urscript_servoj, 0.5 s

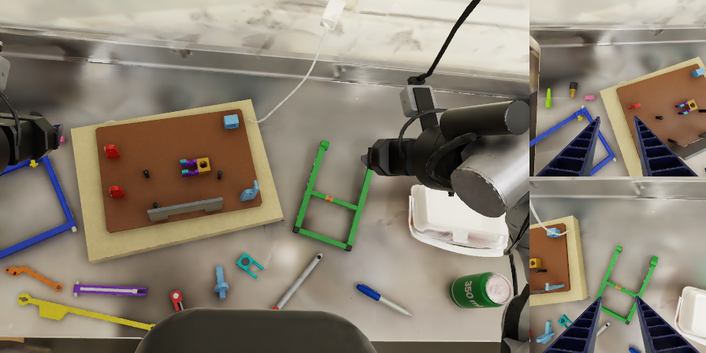R joints -40 -65 4 -117 -74 98 -55, 415 -273 224, 42 18 -89, 14 -98 -13, 45. L joints -30 41 14 -129 49 109 63, 431 267 230, 61 -15 -78, -9 -99 12, 45. Camera 142 10 878, 32 -13 -94, 1 -99 14
servoj([-0.6998, -1.1384, 0.0670, -2.0392, -1.2898, 1.7053, -0.9611]) # right
rq_move(144) # right
servoj([-0.5246, 0.7146, 0.2476, -2.2566, 0.8465, 1.9018, 1.1063]) # left
rq_move(145) # left

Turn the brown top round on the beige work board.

servoj([-0.9248, -1.1106, 0.3536, -2.1089, -1.3630, 1.8084, -0.5990]) # right
rq_move(145) # right
servoj([-0.5361, 0.9621, 0.1623, -2.1598, 1.1374, 1.9094, 0.9419]) # left
